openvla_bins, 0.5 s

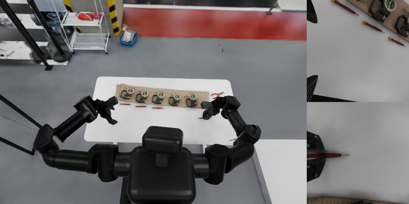R 400 120 1424, -27 51 82, -12 -86 49, 10. L -261 104 1292, 39 33 86, 32 82 -47, 96. Camera 1304, 1 -50 -86

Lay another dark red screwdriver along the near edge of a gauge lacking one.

102 107 105 140 129 131 0 128 128 128 128 128 128 255
